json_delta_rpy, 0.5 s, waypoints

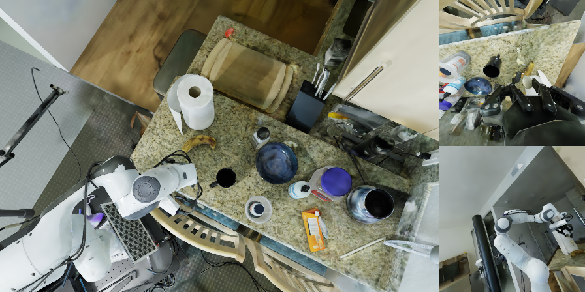R 461 34 234, 30 13 -94, -37 93 1, 50. Camera 477 -153 1274, 12 18 -98, 84 -54 1

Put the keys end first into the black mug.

{"arm": {"position": {"x": 103.0, "y": -102.2, "z": -1.9}, "rotation": {"roll": 11.5, "pitch": -12.8, "yaw": -10.3}, "grip": 0.12}}
